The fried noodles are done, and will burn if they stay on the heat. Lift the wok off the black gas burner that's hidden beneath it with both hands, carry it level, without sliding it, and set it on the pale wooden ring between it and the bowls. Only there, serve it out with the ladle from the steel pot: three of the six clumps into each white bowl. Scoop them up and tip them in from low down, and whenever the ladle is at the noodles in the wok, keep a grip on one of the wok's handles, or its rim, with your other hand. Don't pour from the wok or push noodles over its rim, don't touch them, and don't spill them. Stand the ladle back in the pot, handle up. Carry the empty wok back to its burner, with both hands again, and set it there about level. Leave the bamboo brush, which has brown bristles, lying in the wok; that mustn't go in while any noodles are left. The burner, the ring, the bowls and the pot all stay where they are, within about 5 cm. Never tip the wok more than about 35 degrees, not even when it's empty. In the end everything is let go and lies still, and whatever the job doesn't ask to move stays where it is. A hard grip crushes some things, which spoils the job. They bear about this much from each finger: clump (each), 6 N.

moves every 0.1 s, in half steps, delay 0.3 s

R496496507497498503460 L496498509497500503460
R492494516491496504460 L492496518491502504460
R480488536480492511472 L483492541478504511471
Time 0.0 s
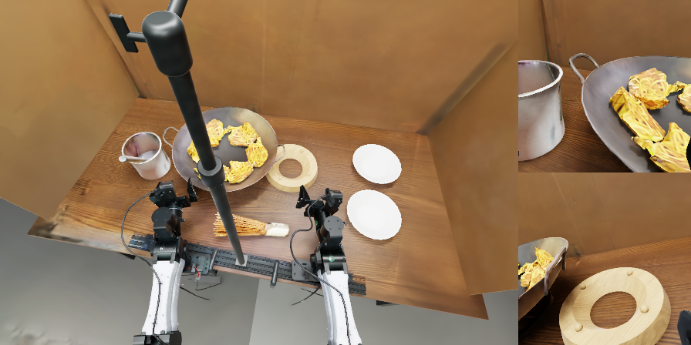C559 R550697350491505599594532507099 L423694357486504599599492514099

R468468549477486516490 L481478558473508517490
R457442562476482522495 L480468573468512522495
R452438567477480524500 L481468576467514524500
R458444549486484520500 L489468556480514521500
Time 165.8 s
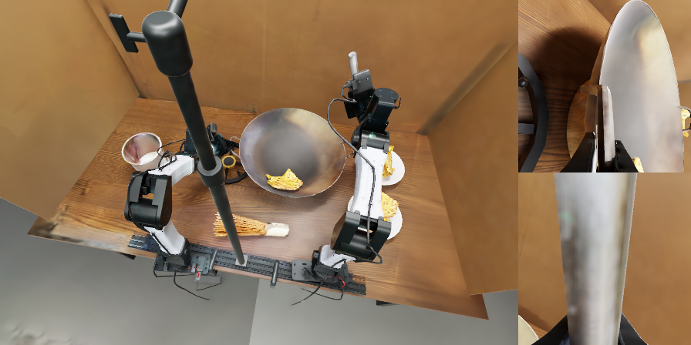C559 R576633408501511599591459504017 L473700404568546558557418498009

R497510505
R497514505
R499514504
R501514504
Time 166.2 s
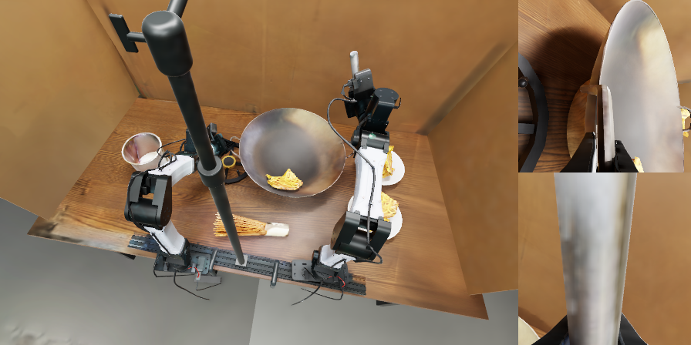C559 R576632408500510600592462504017 L473700404568546558557418498009

R501514504
R501514504
R501514504
R495514503493496504490
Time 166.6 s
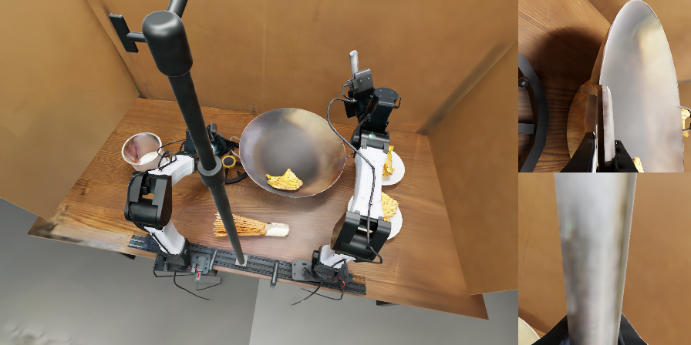C559 R576632408499509600592462504017 L473700404568546558557418498009

R488514503489494507490
R472510505483486514490
R458494506482482521490
R446472505486476526490
R438458500487474530490
R436458499485474532490
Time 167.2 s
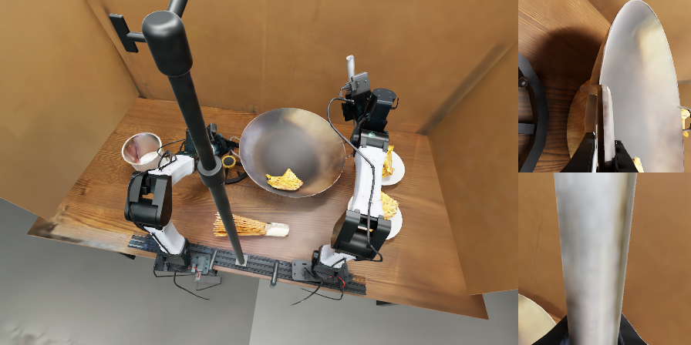C559 R574638408495520598594468511017 L473700404568546558557418498009

R434464501483472533490
R434470501482472535490
R434474501482472535490
R432474500480472536490
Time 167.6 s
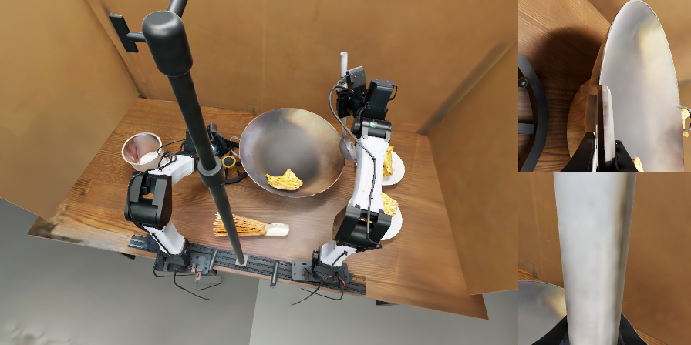C559 R565638408480531593595485526017 L473700404568546558557418498009

R430474500480472536490
R428480499478472538490
R423486498478472538490
R417498497474470539490
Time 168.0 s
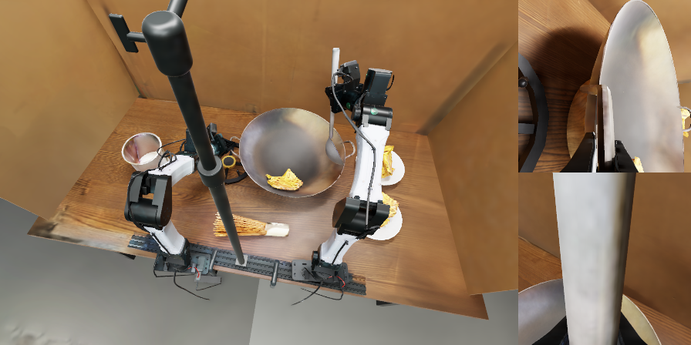C559 R555637409462539584592506539017 L473700404568546558557418498009

R413504496475470541490
R410510495473472541490
R410514493469472542490
R407512491467472543490
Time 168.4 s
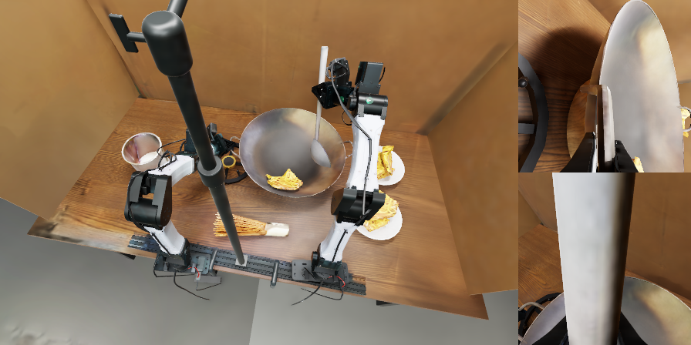C559 R544638410445542572583526549017 L473700404568546558557418498009

R409514491467472543490
R409514491465472543490
R411514490465472543490
R413522490461470542490
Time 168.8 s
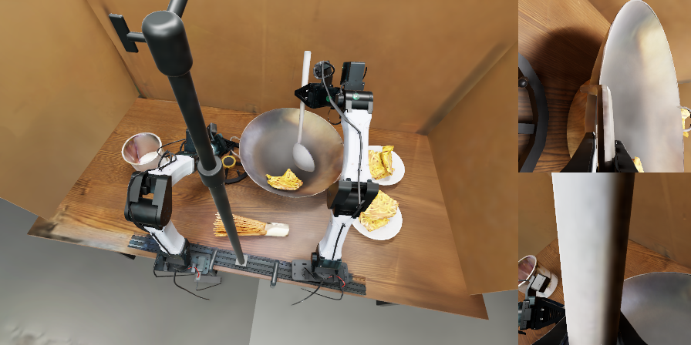C559 R530643411429540558570546555017 L473700404568546558557418498009

R415532489456470541490
R430550490457476537490
R444560491462480532490
R468574485464486523490
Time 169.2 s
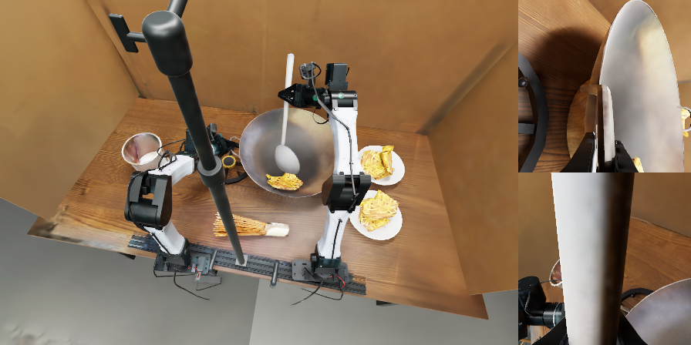C559 R516645411415532543553562558017 L473700404568546558557418498009

R485566479471492515490
R494558477478494511490
R496546474486496510490
R495524470492496508490
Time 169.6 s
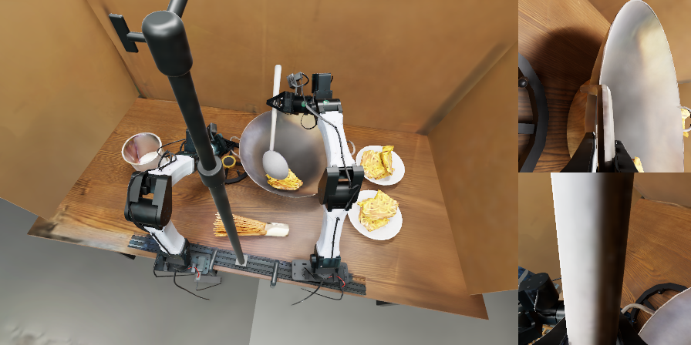C559 R508658413409526532540573555017 L473700404568546558557418498009

R495512468493496506490
R491506469501494496490
R485508471507494486490
R484508475519494477490
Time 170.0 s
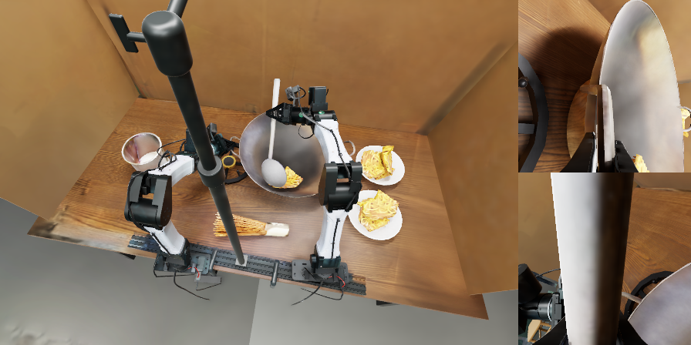C559 R508669413409526531539576552017 L473700404568546558557418498009

R485508481528496469490
R487516487531496464490
R488522495533496459490
R495534505533498455490
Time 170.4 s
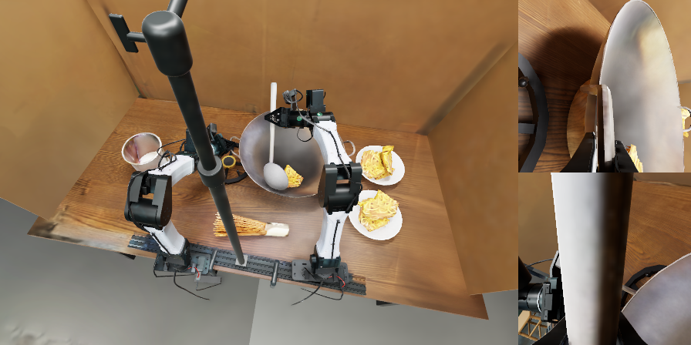C559 R506672410410531531544570556017 L473700404568546558557418498009

R501540512532500453490
R506538517532502453490
R509536520532504453490
R514538523532506451490
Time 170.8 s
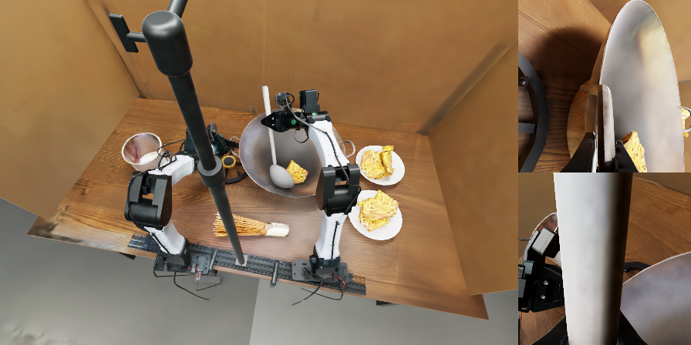C559 R503676409416543534553551567017 L473701404567546558557418499009

R519540526532506451490
R523542529530508452490
R528544530529508450490
R533546533529512450490
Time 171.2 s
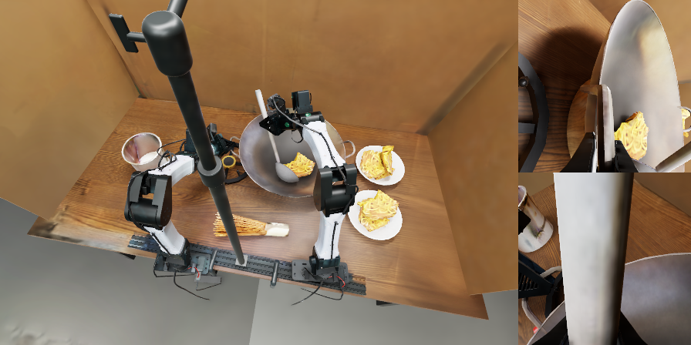C559 R502681412427553542562527574017 L473701404567546558557418499009

R535544537529512450490
R541534535532516453490
R547526534533518455490
R554514528536522461490
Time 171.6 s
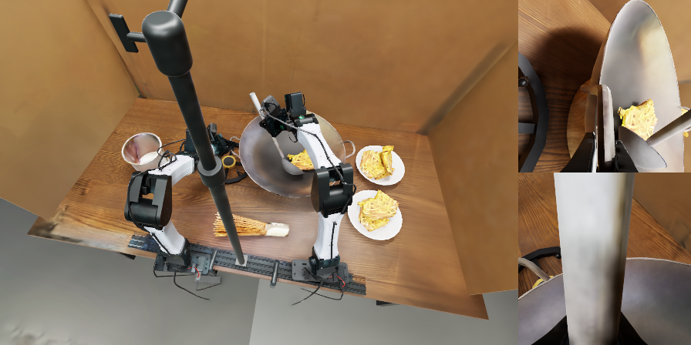C559 R503685417439559553566501575017 L473700404568546558557418499009

R559504523537524465490
R560498519539524466490
R558496517539526464490
R550502513537524458490
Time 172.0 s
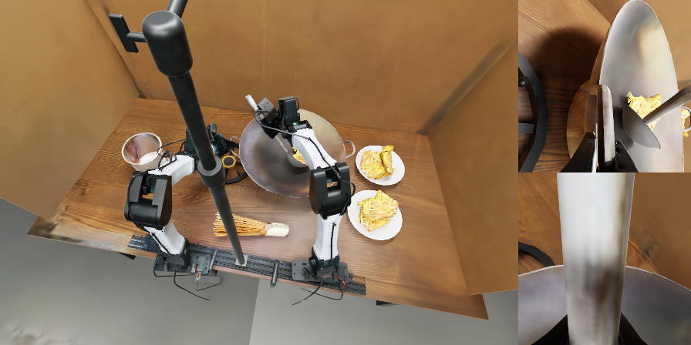C559 R503688422450555567568477569017 L473700404568546558557418498009

R546512512534522453490
R541526507533520449490
R536530504529518448490
R535526502520516456490
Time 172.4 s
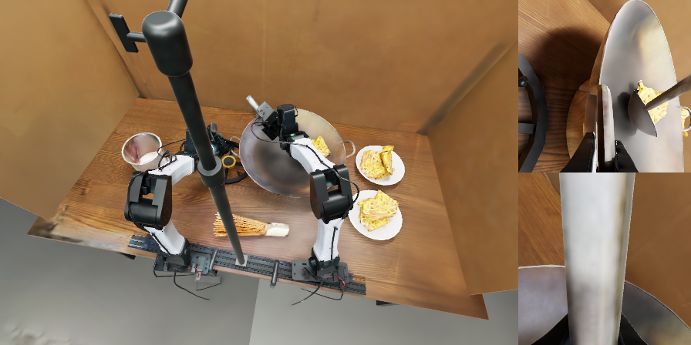C559 R506688425462543582570455556017 L473700403568546558557418498009

R529522501515516459490
R526518504514514464490
R519520504513512466490
R517528504509510467490
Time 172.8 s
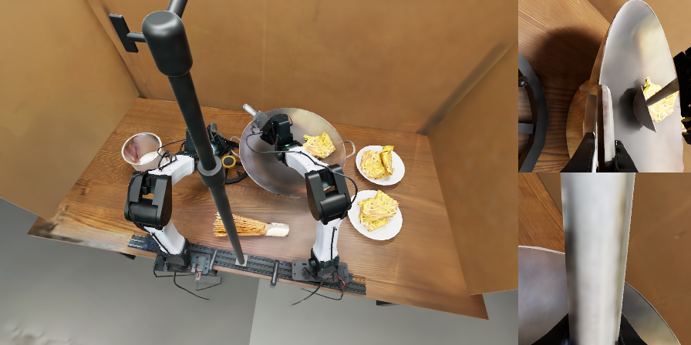C559 R507692425472536589563437545017 L473700403568546558557418498009

R517532504507508470490
R517532504505508470490
R517530502505508470490
R517524502506508474490
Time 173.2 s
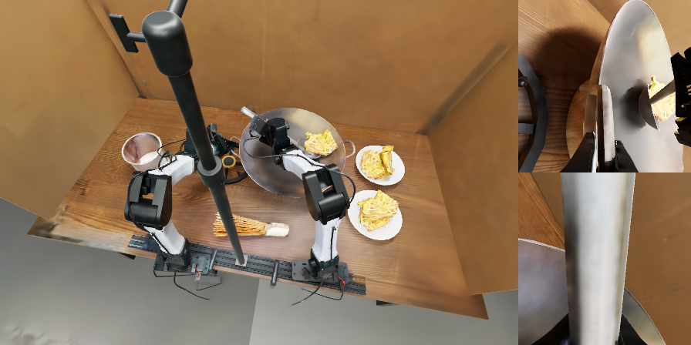C559 R507693425477532592558428539017 L473700403568546558557418498009

R517520504503508477490
R519516504502508481490
R519512504500508484490
R517512504500508484490
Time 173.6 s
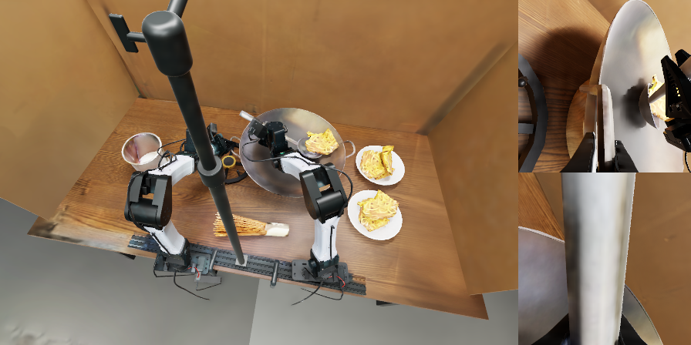C559 R506696425480530593553423536017 L473700403568546558557418498009

R517512504500508484490
R515510503499506486490
R511506502500504492490
R506502501
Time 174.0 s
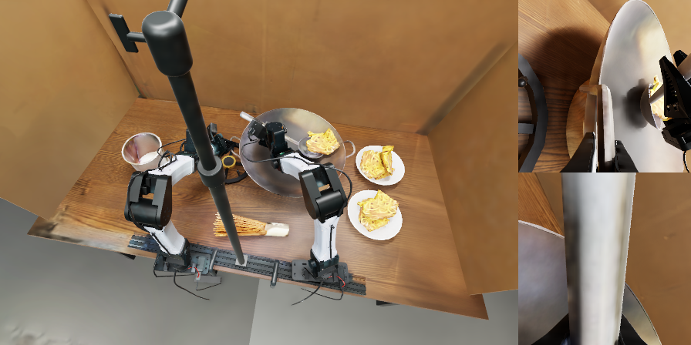C559 R507696425482530594551422535017 L473700403568546558557418498009

hold
hold
hold
hold
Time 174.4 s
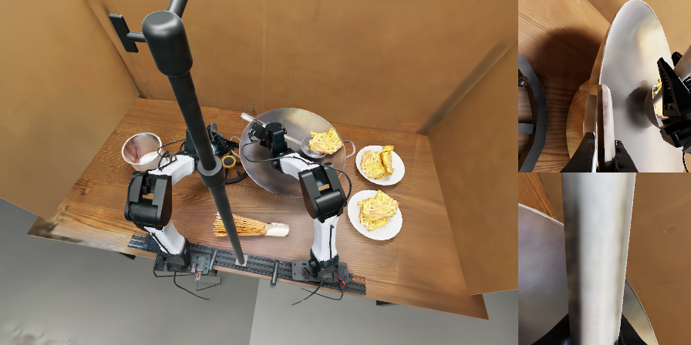C559 R508697425486531594548419534017 L473700403568546558557418498009

R493502496500498500490
R488502491502498500490
R475502479505494497490
R462500468507492496490
R458498463509492494490
R461490464509494496490
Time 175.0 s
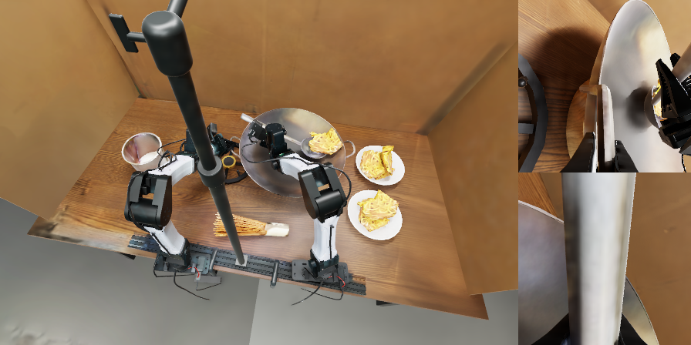C559 R508698424486530594547419534017 L473700403568546558557418498009

R476480475510496498490
R488472482510498498490
R504468493508500500490
R514468499508500500490
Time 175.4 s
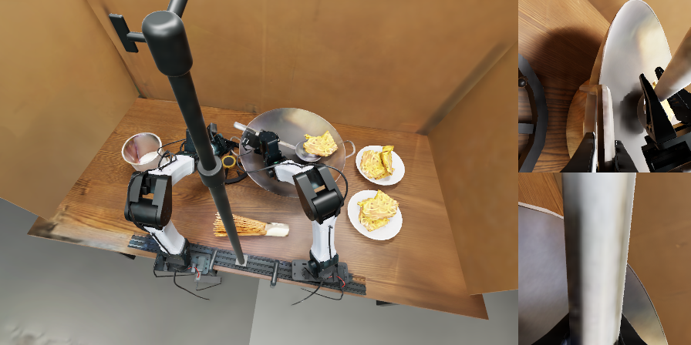C559 R501702419482529594543417534017 L473700403568546558557418498009

R526468504509500502490
R532468507507500503490
R530470507507500503490
R531470509507500503490
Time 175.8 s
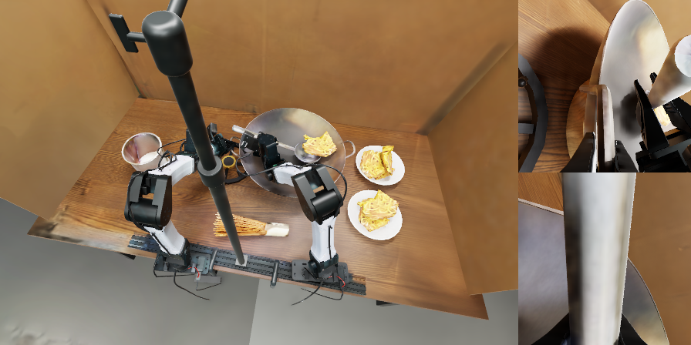C559 R500703417481528594541415534017 L473700403568546558557418498009

R527468508507498503490
R525470509507498503490
R525472509507498503490
R520472508507496503490
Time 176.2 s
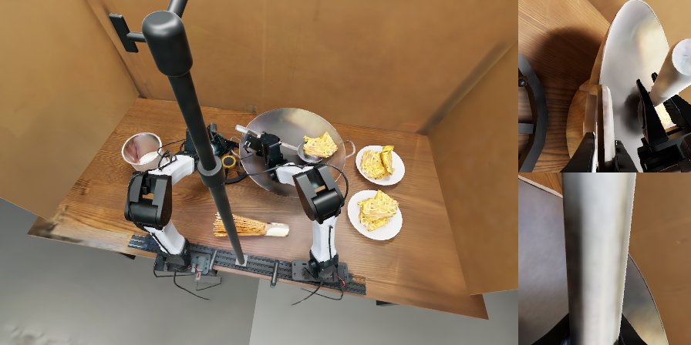C559 R504704418483528594541415533017 L473700403568546558557418498009

R520476506507496503490
R520478506505496503490
R515478505
R511480504
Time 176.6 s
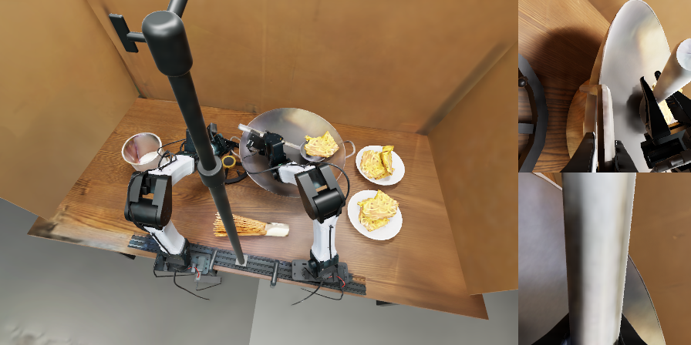C559 R507703420483527595541415532017 L473700403568546558557418498009

R511480502
R511480502
R511480502
R511480502
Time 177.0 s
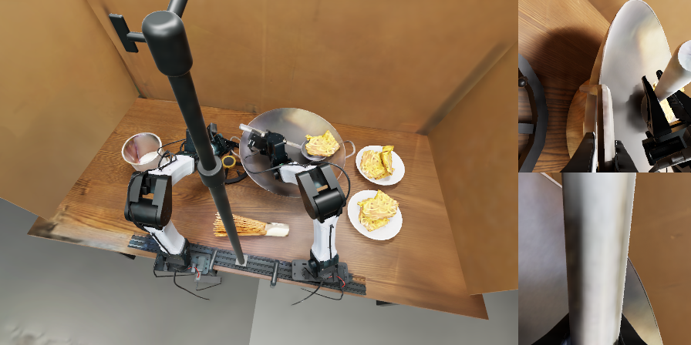C559 R507703420482527595540414532017 L473700403568546558557418498009

R511480502
R511480502
R506484501
R502490500
R500494498
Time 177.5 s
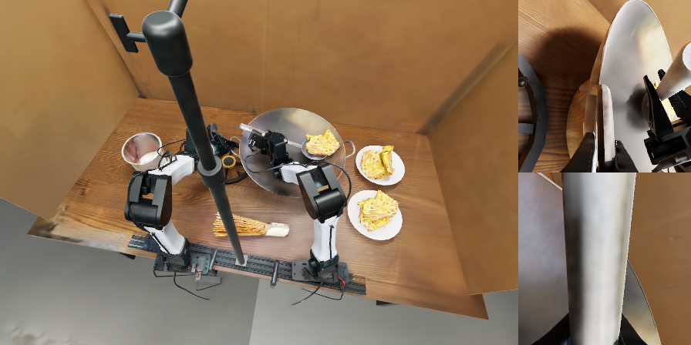C559 R508702420481526595540414532017 L473700403568546558557418498009

R498496499
R498496499
hold
hold
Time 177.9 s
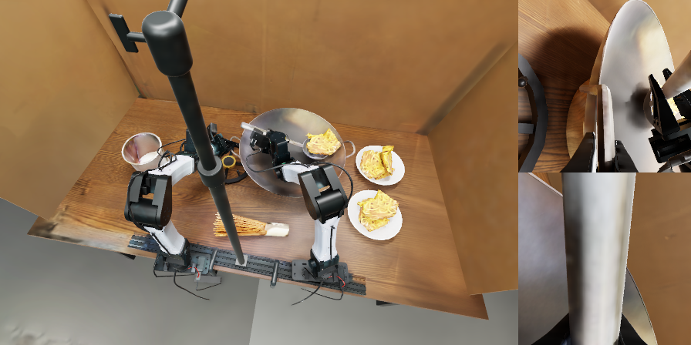C559 R509701420481525595541414531017 L473700403568546558557418498009

hold
hold
hold
R500498500501500496490
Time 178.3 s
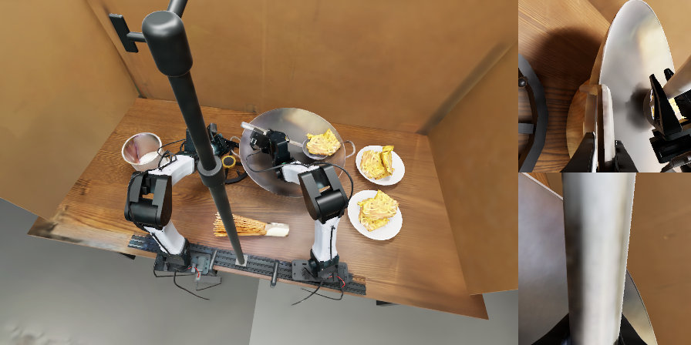C559 R509701420481525595542415531017 L473700403568546558557418498009

R502498501503500493490
R503494503505500486490
R505492503509500479490
R500478500510500473490
R491462498512500471490
R487428497511500475490
R477392497512498481490
R467362502516498488490
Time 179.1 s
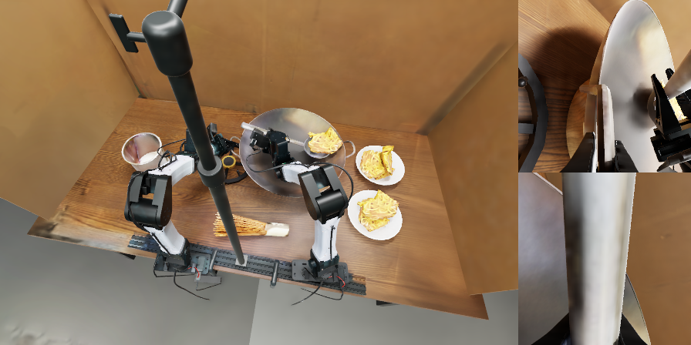C559 R510701420483525595537412530017 L473700403568546558557418498009

R465338508521498493490
R471358509521498495490
R477388507518498496490
R483430508513498495490
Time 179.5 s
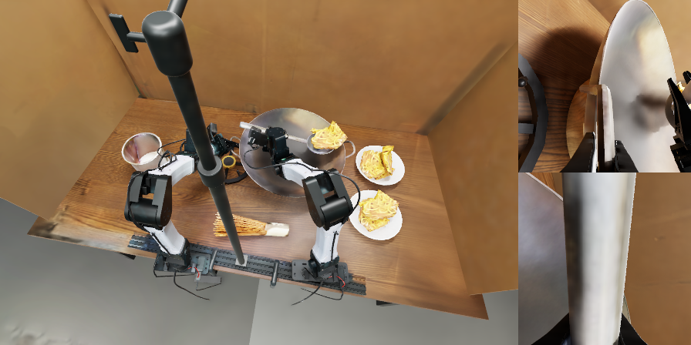C559 R509693418486529595529410532017 L473700403568546558557418498009

R483456508509498494490
R483462506509498494490
R483460508509498496490
R481456508511496495490
